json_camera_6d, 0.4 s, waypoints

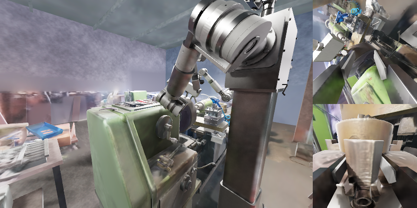R 331 -53 1202, -28 80 53, 63 57 -53, 46. L 318 -109 886, 37 63 68, -14 76 -63, 34. Camera 170, 0 -98 -18
{"right": {"position": [0.331, -0.053, 1.202], "rotation": [0.724, -0.191, 0.663, 0.631, 0.570, -0.525], "gripper": 0.046}, "left": {"position": [0.318, -0.109, 0.886], "rotation": [0.917, -0.138, -0.373, -0.140, 0.765, -0.629], "gripper": 0.034}}

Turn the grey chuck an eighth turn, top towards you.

{"right": {"position": [0.334, -0.050, 1.201], "rotation": [0.727, -0.188, 0.661, 0.621, 0.592, -0.514], "gripper": 0.045}, "left": {"position": [0.318, -0.109, 0.886], "rotation": [0.917, -0.137, -0.374, -0.141, 0.765, -0.628], "gripper": 0.034}}
